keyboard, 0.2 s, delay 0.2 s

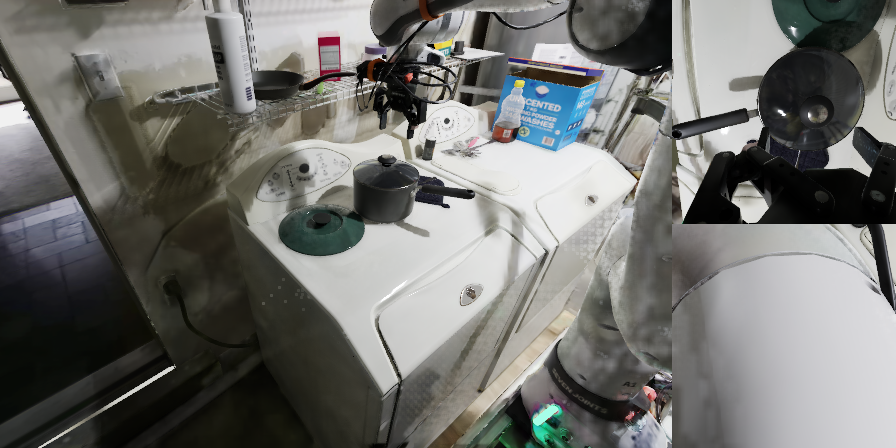R 154 325 843, -2 100 -1, -68 -1 73, 88. Camera 570, -1 59 81, 100 1 0

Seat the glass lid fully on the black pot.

-
